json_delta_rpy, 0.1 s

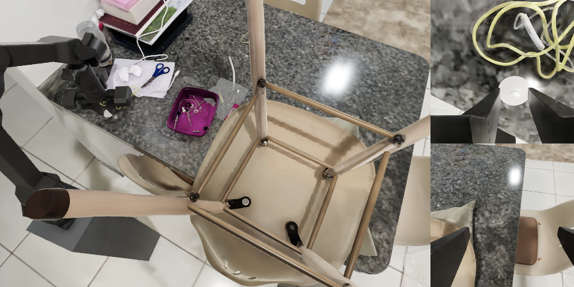R 348 -391 277, 76 2 -65, 2 -100 0, 86. L 308 466 13, 0 1 -100, 42 -91 -1, 26. Camera 21 -10 648, 43 17 -89, 36 -93 0

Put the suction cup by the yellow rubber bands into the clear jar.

{"left": {"position": {"x": -0.1, "y": 0.0, "z": 2.0}}}
